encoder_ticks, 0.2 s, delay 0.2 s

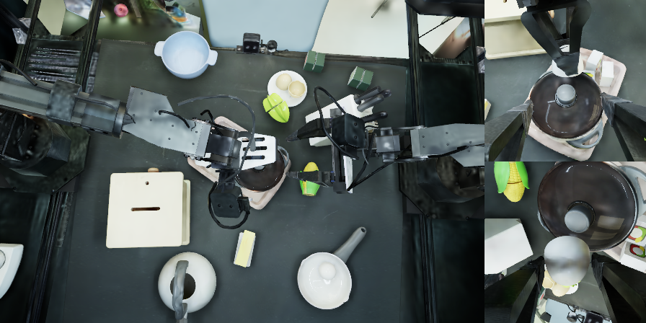R joints -6 12 6 13 48 77, 8 23 147, -12 40 -91, -1 -91 -40, 37. L joints 0 -20 60 -9 -15 8, 11 95 163, 3 -90 -44, -100 -3 0, 59. Camera 162 7 754, -22 -1 -97, -6 100 0
1978,2188,2120,2197,2592,2923,37,2048,1823,2731,1948,1879,2140,59

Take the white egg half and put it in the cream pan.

1972,2194,2109,2197,2590,2922,26,2045,1828,2722,1914,1884,2169,59
